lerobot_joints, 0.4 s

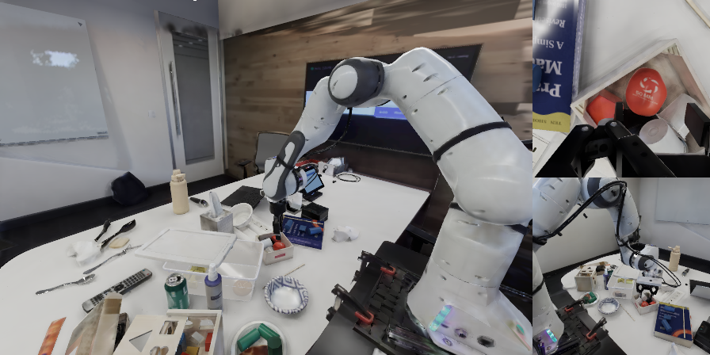R joints -7 45 -2 -112 -3 151 -38, 557 -97 97, -11 -4 -99, -51 86 2, 60. Camera 78 553 654, 62 -71 -34, -75 -67 3
{"j1.pos": -7.3, "j2.pos": 44.9, "j3.pos": -2.1, "j4.pos": -112.5, "j5.pos": -3.4, "j6.pos": 151.5, "j7.pos": -37.6, "grip.pos": 68}

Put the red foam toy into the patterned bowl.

{"j1.pos": -5.7, "j2.pos": 51.1, "j3.pos": -3.6, "j4.pos": -110.9, "j5.pos": -4.2, "j6.pos": 158.3, "j7.pos": -35.6, "grip.pos": 69}
